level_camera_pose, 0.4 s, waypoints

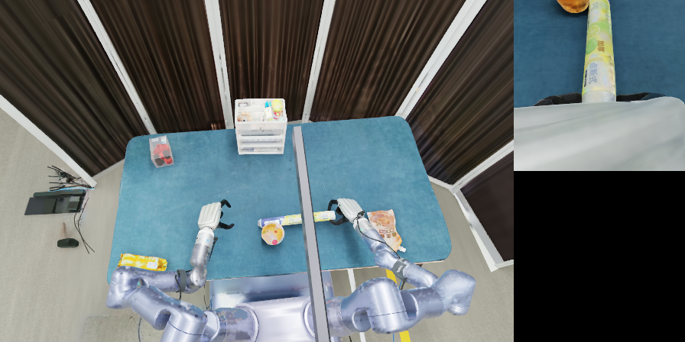R 280 1192 399, -68 73 -4, -7 -1 100, 36, tips -3 93 116, -15 124 138, -22 84 85, -38 77 76, -54 79 68. L -119 1138 381, 68 70 21, -18 -12 98, 65, tips -5 82 128, 7 134 143, 19 82 84, 32 76 70, 49 80 63. Camera 1256, -1 89 45, 100 1 0
R570798350432573496493499600036t500500500i500500500m500500500r500500500l500500500 L470785345568570521482488598065t500500500i500500500m500500500r500500500l500500500

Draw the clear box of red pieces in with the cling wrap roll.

R568801355430571493493503600000 L484790350574566512485499599065
